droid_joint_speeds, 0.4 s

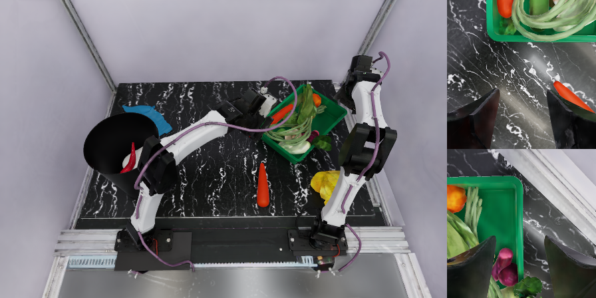R joints -15 118 111 -51 18 26, 471 -467 168, 42 -43 -79, -72 -69 -1, 59. L joints -49 121 113 -42 -2 -3, 358 -93 165, 46 -46 -76, -71 -70 0, 59. Camera -183 8 936, 52 1 -86, 0 -100 -2

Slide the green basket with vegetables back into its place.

[0.00, 0.00, 0.00, 0.00, 0.00, 0.00, 0.30, 0.00, 0.00, 0.00, 0.00, 0.00, 0.00, 0.31]
